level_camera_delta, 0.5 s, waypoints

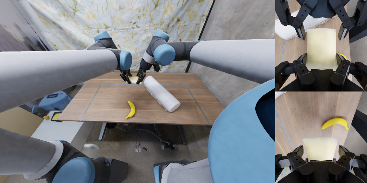R -6 349 462, -42 91 1, -2 0 -100, 85. L -61 348 465, 42 91 -1, -3 0 -100, 69. Camera 630, -1 72 69, 100 2 0

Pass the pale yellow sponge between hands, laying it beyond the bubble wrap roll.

R500500500500500500460 L500499500500500500461
